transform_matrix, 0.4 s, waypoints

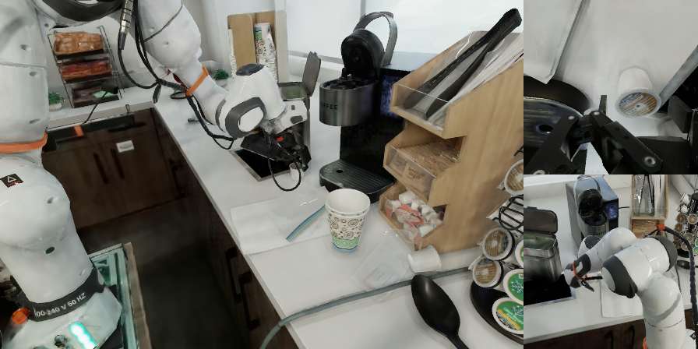R 622 158 49, 40 10 -91, -25 97 0, 70. Camera 192 -551 488, 35 80 -49, 89 -45 -10
matrix: -0.880 -0.252 0.403 0.622 -0.230 0.968 0.104 0.158 -0.416 -0.001 -0.909 0.049; gripper: 0.070

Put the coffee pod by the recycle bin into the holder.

matrix: -0.878 -0.251 0.407 0.624 -0.229 0.968 0.103 0.158 -0.419 -0.003 -0.908 0.046
